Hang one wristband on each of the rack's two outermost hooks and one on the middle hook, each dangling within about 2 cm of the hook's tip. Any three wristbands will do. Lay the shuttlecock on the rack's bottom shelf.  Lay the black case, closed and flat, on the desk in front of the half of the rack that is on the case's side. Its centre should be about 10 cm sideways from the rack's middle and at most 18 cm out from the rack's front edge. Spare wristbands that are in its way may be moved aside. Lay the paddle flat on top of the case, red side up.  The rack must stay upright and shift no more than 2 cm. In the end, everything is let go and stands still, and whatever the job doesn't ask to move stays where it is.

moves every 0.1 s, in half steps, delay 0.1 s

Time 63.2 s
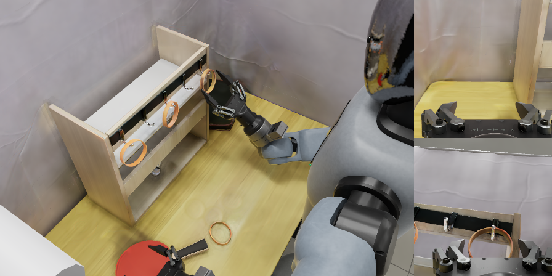C549 R500670453431434529552482584080e642709432 L455715342422535552555500584085e502619247

R548528475e540480505
R533526478
R535528488496500494500
R549536493495504490500
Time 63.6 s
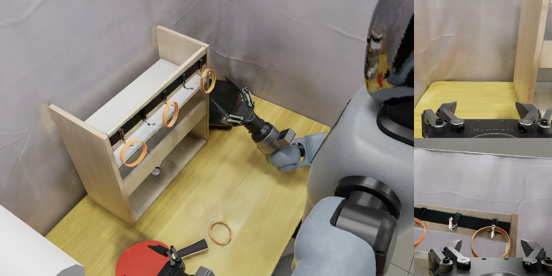C549 R506675449430435529552482584085e647707433 L455715342422535552555500584085e502619247

R540536495497504490500
R523532517493506484500e535468522
R515538541488512473500e538460534
R513542541486510469500
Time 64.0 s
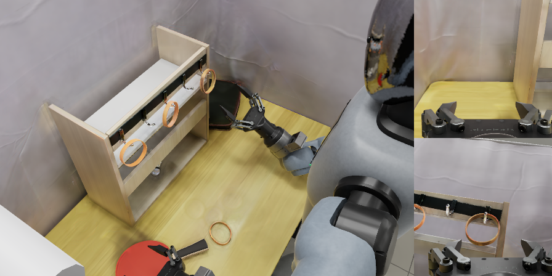C549 R513683452425445536554480582085e655701434 L455715342422535552555500584085e502619247

R512542539486508469500
R509540549486510469500
R507540551486508469500
R505538552484506469500
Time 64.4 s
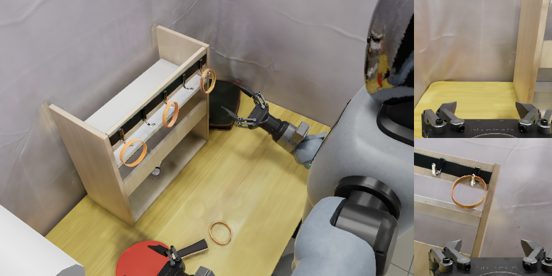C549 R514694462417469547555475580085e662694439 L455715342422535552555500584085e502619247

R503538554484506471500
R500518530491502483500e509484509
R498520532491500483500
R497538548486502475500
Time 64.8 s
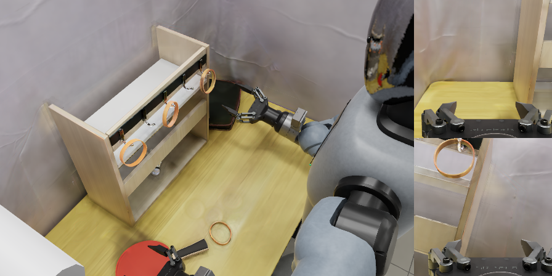C549 R514702471415489551552473581085e665688444 L455715342422535552555500584085e502619247

R496520538491502483500
R492518538489500485500
R491536548483498479500
R491518546489500483500
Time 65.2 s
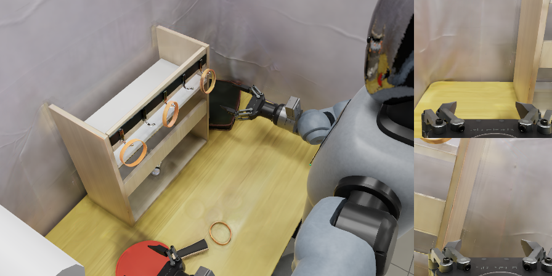C549 R513710480415508552548474584085e665684448 L455715342422535552555500584085e502619247

R489520543489498483500
R487534549483496479500
R489524553489498483500
R487524551489498485500e483500517
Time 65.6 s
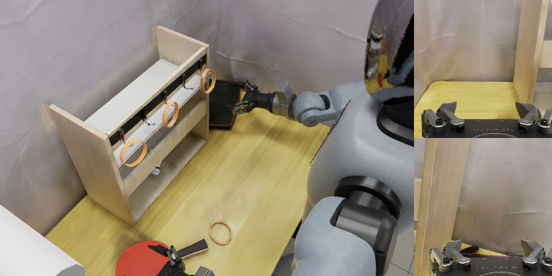C549 R511717489416526548543476587085e663681455 L455715342422535552555500584085e502619247

R484536555483496481500e477500521
R486526557485498485500
R484524559487498485500
R482534559483496483500
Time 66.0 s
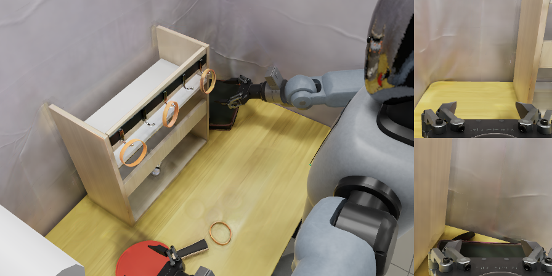C549 R508724498419541542538482591085e658680459 L455715342422535552555500584085e502619247

R482528559485496485500
R482530559483496487500
R482532555483494487500
R485526553487496487500e459480539
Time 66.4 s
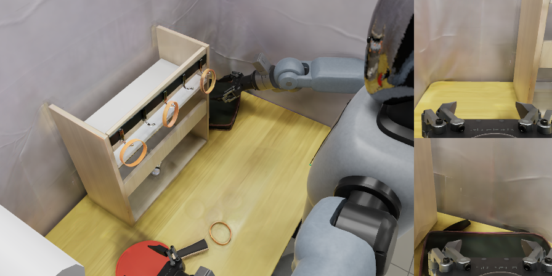C549 R504731508423555532532490594085e651680465 L455715342422535552555500584085e502619247

R489520539491498491500e468476536
R490514533492498494500
R492516526490498493500
R490510523492498495500
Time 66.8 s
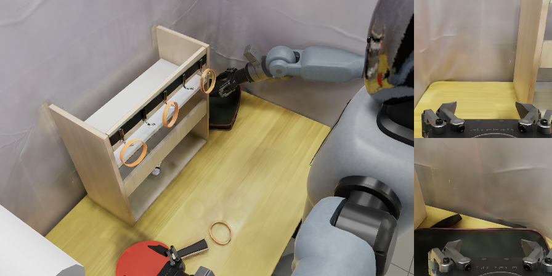C549 R502735515426562526529495596085e644677471 L455715342422535552555500584085e502619247

R493510518494498498500e483480521
R495510514496498498500e487476521
R497508516496498496500
R493506514
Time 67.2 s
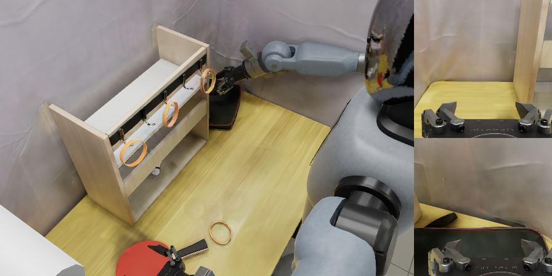C549 R500737519427565522527498596085e640675474 L455715342422535552555500584085e502619247

R493506514496500498500
R495508508e487480515
R498502506e493478514
R502500506
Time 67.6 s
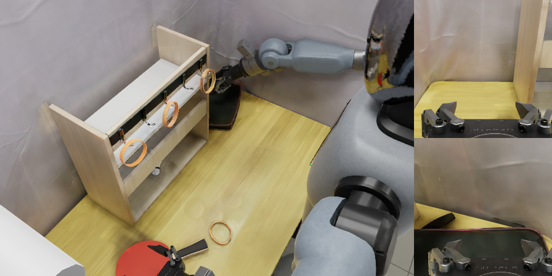C549 R499738520428566520526500597085e638673476 L455715342422535552555500584085e502619247

hold
hold
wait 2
R474510506498498500500
R447522515
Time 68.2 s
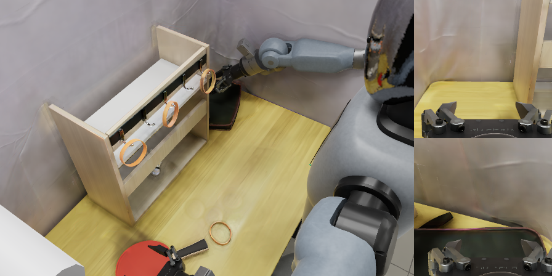C549 R498739521428567520526499597085e637673477 L455715342422535552555500584085e502619247

R455518513500498500500
R459522515
R448528523500498500500e437506510
R451524513e443500510
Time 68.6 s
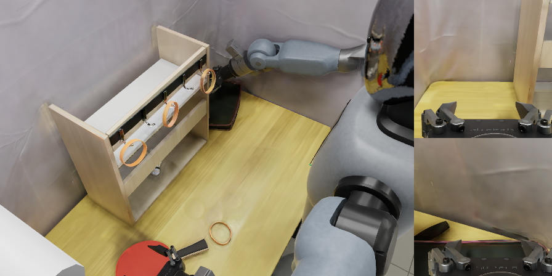C549 R488743523428567518524500597085e627677477 L455715342422535552555500584085e502619247

R469530518500498498500
R469538514
R492538503
R514528499
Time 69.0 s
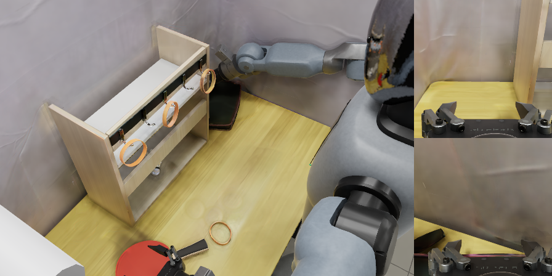C549 R481749525427567516522500598085e618678478 L455715342422535552555500584085e502619247

R547516491500506500500
R567510480500510500500
R549510479500506498500
R546510473500506498500
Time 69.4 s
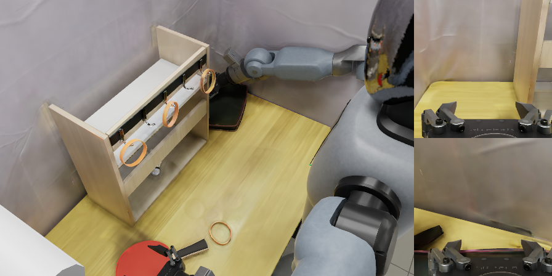C549 R489750525427566521527500596085e625678477 L455715342422535552555500584085e502619247

R560510468498508498500e558476500
R564512468498508496500e558470502
R564514464498508496500
R567514456498508498500
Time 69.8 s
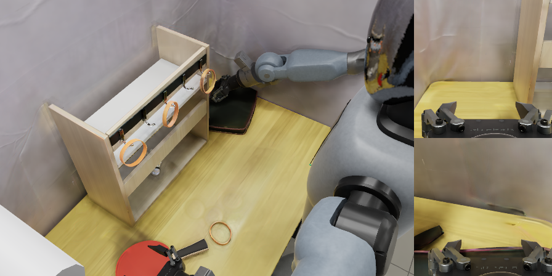C549 R499750521429565526534500594085e635674476 L455715342422535552555500584085e502619247

R563516462498506496500
R563516458498506496500
R569518454496510498500
R563518456496508496500
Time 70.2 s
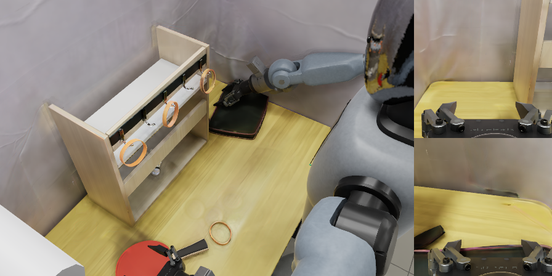C549 R511749516430565531540499591085e645668475 L455715342422535552555500584085e502619247

R563520454496506496500
R569520450496508496500
R563520454496508496500
R561522448496508496500
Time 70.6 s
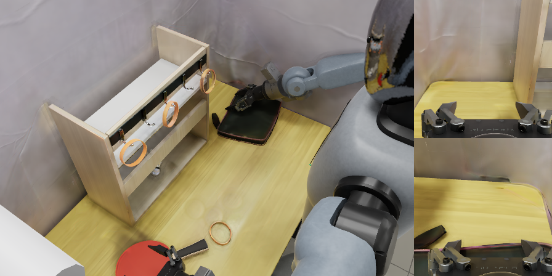C549 R522749511433564536547500588085e653661474 L455715342422535552555500584085e502619247

R570522444496510496500e531468490
R564522446494508494500e527472492
R564522446494506494500
R570522444496508496500
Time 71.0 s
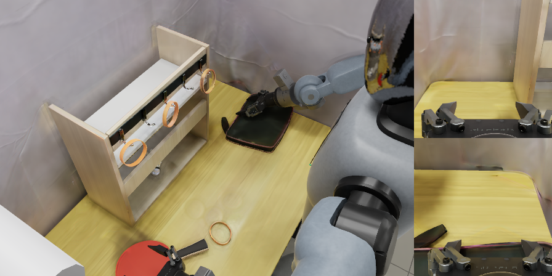C549 R532749504435564541553500585086e658654473 L455715342422535552555500584085e502619247

R551496457494506496500
R530468472492500494500
R539460484494498498500
R553462491494498504500
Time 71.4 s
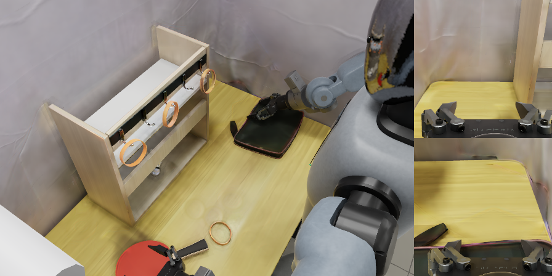C549 R541745498438567541556501583086e660641475 L455715342422535552555500584085e502619247

R561482488494498502500
R563486488494498502500
R561488488492498501500
R557490492494498500500
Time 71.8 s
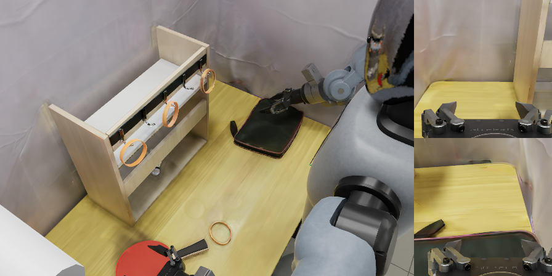C549 R553740497435566538556507583086e655619477 L455715342422535552555500584085e502619247

R543492493494500500500
R535494492
R528494494496500500500
R522496493
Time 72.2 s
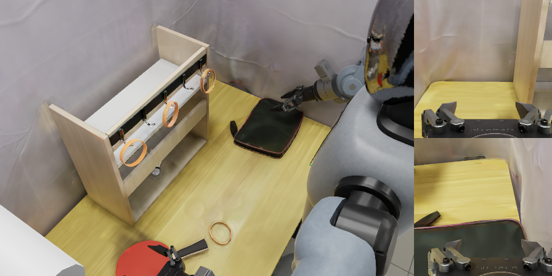C549 R561738497435567536556510582086e651607476 L455715342422535552555500584085e502619247

R518494497498498502500
R514494495
R516496499
R514496499498500500500
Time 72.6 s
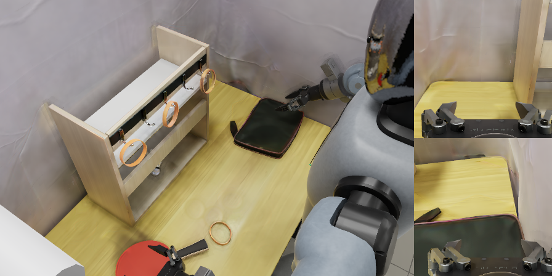C549 R565737496434567534555512583086e650604476 L455715342422535552555500584085e502619247

R512496497
R508496499e512496493
R504498498e514502493
R496498496
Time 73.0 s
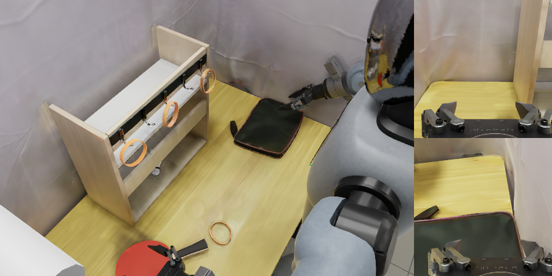C549 R568736496435568534555512583086e650602475 L455715342422535552555500584085e502619247

R496500496
R498500494
R498500496
R498500496
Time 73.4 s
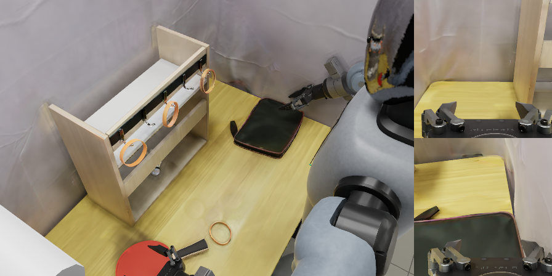C549 R567736496434568534555512583086e651602475 L455715342422535552555500584085e502619247

R498500498498500502505
hold
hold
R502500504
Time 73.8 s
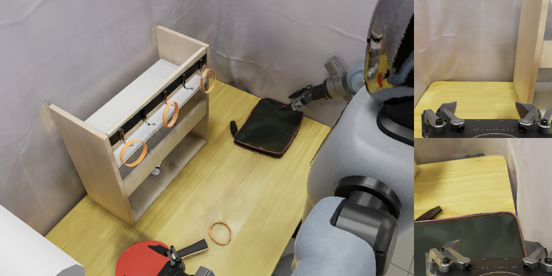C549 R567736495434567533555513583090e651602475 L455715342422535552555500584085e502619247

hold
hold
hold
hold
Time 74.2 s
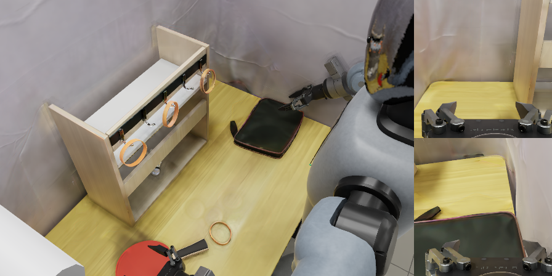C549 R567736496434567533555513583090e651603475 L455715342422535552555500584085e502619247

R505522514504494506500
R512542529507488514500
R520562525505492508500
R515564515
R496544494
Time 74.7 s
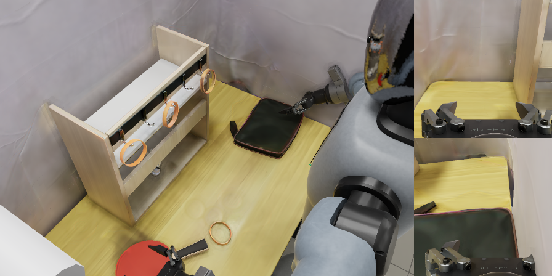C549 R568745499428562531549514586090e654613477 L455715342422535552555500584085e502619247

R487526483
R474510462
R466506442
R461504425
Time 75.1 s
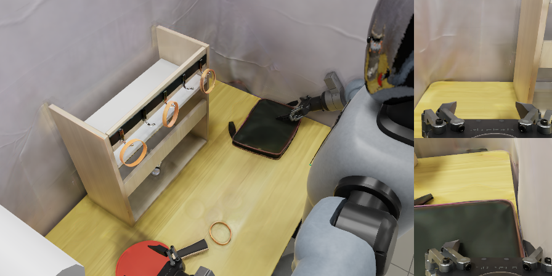C549 R565749496428561533550513586090e656621477 L455715342422535552555500584085e502619247

R461504423
R470504438
R468504438
R464504436
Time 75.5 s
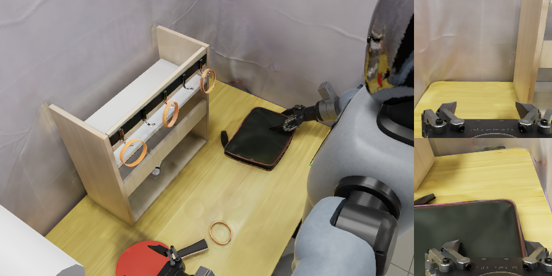C549 R558749484428561532549513586090e658627477 L455715342422535552555500584085e502619247

R470504438
R472504440
R466504438
R470504440
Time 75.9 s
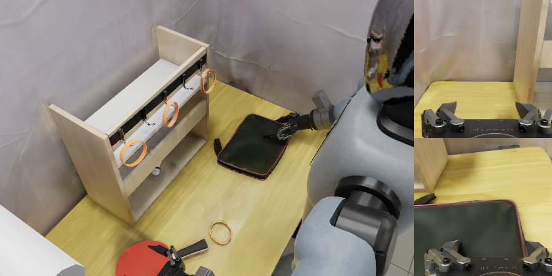C549 R551749474428561532549513586091e659636476 L455715342422535552555500584085e502619247

R472502442
R468502438
R472504442
R472504444
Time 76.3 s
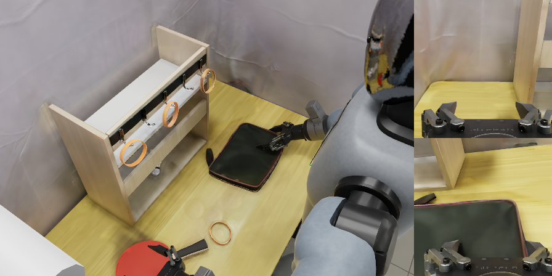C549 R544749463427561532549513586091e661647473 L455715342422535552555500584085e502619247

R468502440
R474502442
R474502444
R468502442
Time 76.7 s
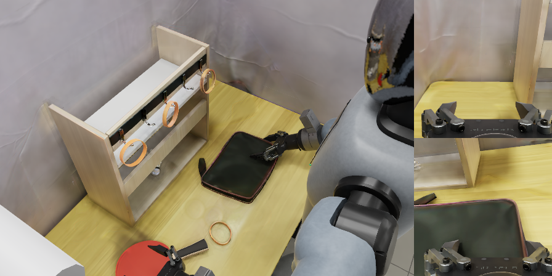C549 R538749453428561532549513586091e660660470 L455715342422535552555500584085e502619247

R472504444498500500500
R473504450e492566467
R469502446
R486480469
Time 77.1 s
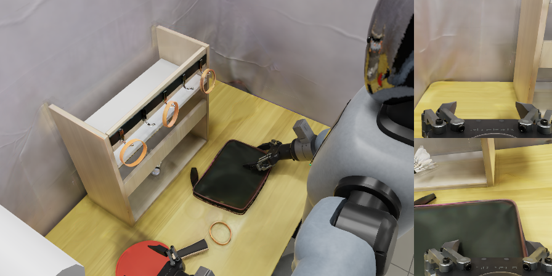C549 R532749443428561532550513586091e659672465 L455715342422535552555500584085e502619247

R504456496
R507430512
R503420510
R500446504
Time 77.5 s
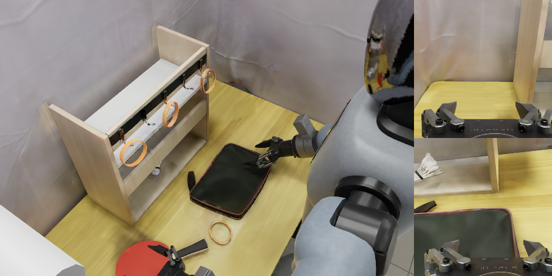C549 R532741442428562532550514586091e659671466 L455715342422535552555500584085e502619247

R496476500
R500496498
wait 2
R511480521503500508500 L501512510494512502500
R521464541505498516500 L503524520486522501500
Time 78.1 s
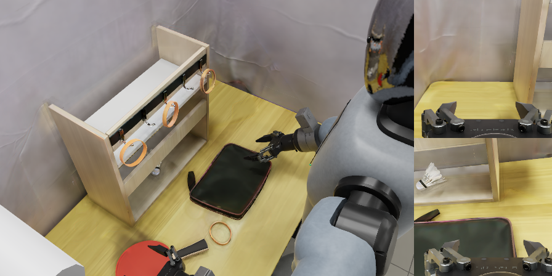C549 R532735443427560532549515586091e659665468 L455715343423535553557500582085e502619247

R531462552509496515500 L499528516482524503500
R533462552511496513500 L499526514484524503500
R529466544511496511500 L499522512486522503500
R529466544514494505500 L499520510486522503496
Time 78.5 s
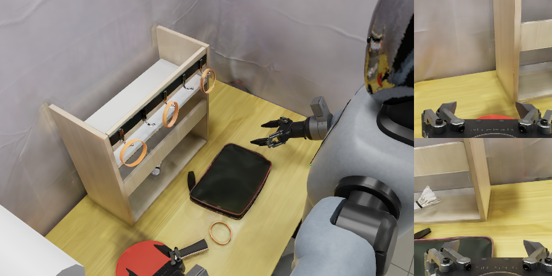C549 R537727453420550534546515588091e661645474 L456720347432540562570510571085e501617248

R533464548514494501500 L501520512486524503500
R529466544514496501500 L499518510488520503500e506496496
R530468540514496497500 L501520510484524503500e506494496
R533464542516496493500 L503522514482530505500
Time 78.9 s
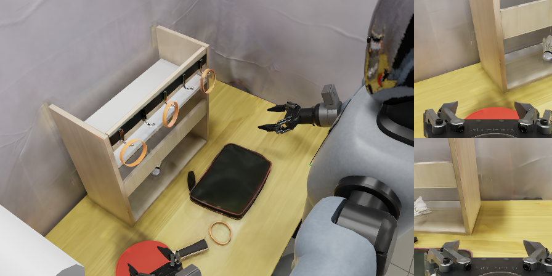C549 R543719463418544536543507590091e657626477 L458725350443546568581517556082e501615248

R520476525510496495500 L499520512480532505500
R506494504 L501520512480532505500
L501516512482534505500
L501518510482534503500
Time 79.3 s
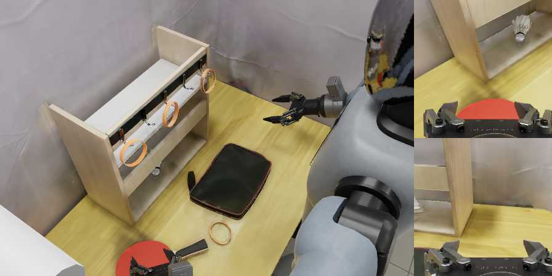C549 R546716467418544537541500591091e653614477 L460729353459555573591525532082e502613249

L500518506480532505495
L502516506480532505495
L506516506480532503500
L504514504480532503500
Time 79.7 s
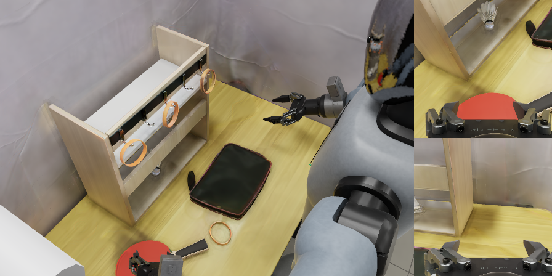C549 R547716467418544537541500591091e654614477 L462733355477565572595530504078e501613249

L508514505482532503500
Re508508497 L506512506482532503500
Re510508497 L508514505480532503500
L504510506482532503500
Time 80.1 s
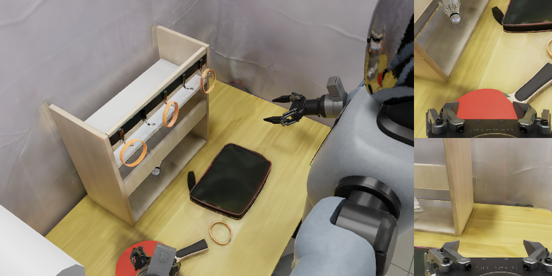C549 R547716467418545537541500591091e654614477 L465736356493575565592529476078e502620247

L506510506482532503500
L504508504484530503500e460496532
L503502508486526501500e402368590
L502502500478538505500e368302624
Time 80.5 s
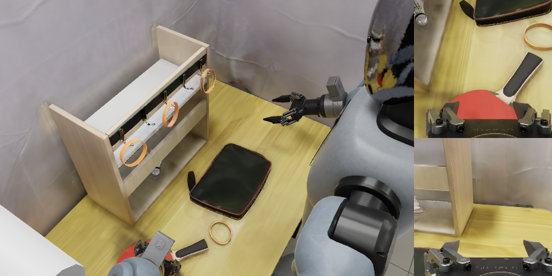C549 R547716467418544537541500591091e655615477 L468739358506582557585526454078e506641243

L504506496472546504500e358282649
L506506498470552504500e349264673
L506504498468554506500e345244695
L502502494465556508500e348226711
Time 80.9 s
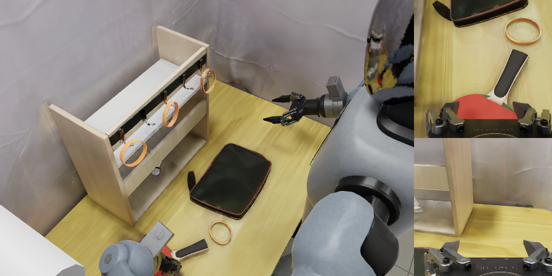C549 R547716467418544537541500591091e655615477 L472741358516587546575520437078e498642249

L495498490471544508500e369228694
L487498481471540510500e385226695
Re508508497 L484496473471538510500e401238694
Re508508497 L476496460471534512500e422260685
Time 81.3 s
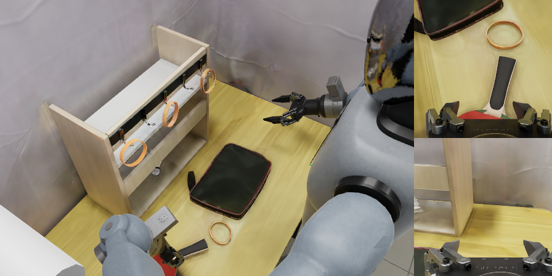C549 R547716467418545537541500591091e655615477 L477742364525590535559514421078e486632262

L460492437467532514500e450294663
L446490430467528516500e476346629
L457488459479518513500e493426574
L493498490492508503500
